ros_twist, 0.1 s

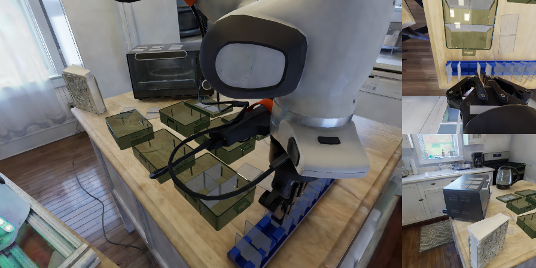R 280 -549 56, 0 0 -100, 95 -30 0, 13. Camera 9 -560 384, 71 45 -54, 52 -85 -4

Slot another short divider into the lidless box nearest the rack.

twist: {linear: {x: 0.000, y: 0.000, z: 0.000}, angular: {x: 0.00, y: 0.00, z: 0.00}}
gripper: {position: 0.014}
